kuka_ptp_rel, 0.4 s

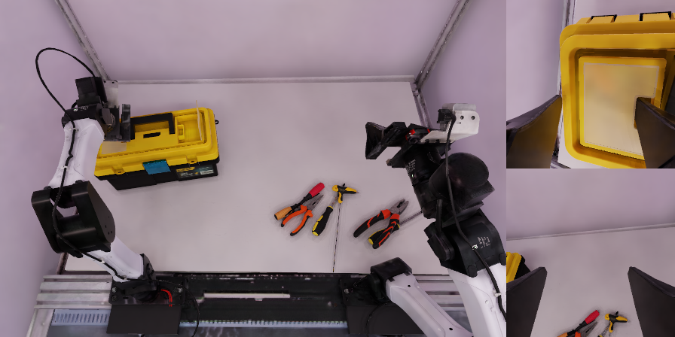R joints 19 37 66 -29 13 13, 233 -256 426, 99 11 -1, 11 -97 -21, 89. L joints 12 94 81 -40 -12 13, 388 436 189, 54 32 -78, 15 -95 -29, 74. Camera -172 -7 975, 50 3 -87, 1 -100 -3

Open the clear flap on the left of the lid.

L: PTP_REL {A1 0.36, A2 0.62, A3 4.62, A4 -4.01, A5 0.28, A6 0.33}
L: GRIP(74.4)
